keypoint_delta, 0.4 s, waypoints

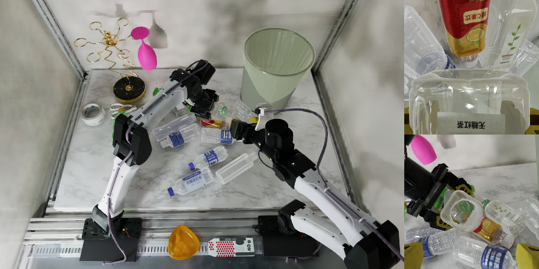R 133 706 462, -43 34 84, 89 32 32, 71. L 36 807 571, 41 90 14, 40 -32 86, 44. Camera 951, 0 87 50, 100 1 0

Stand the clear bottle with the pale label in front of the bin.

R492558489498432507494456517 L500501500482513462518485538
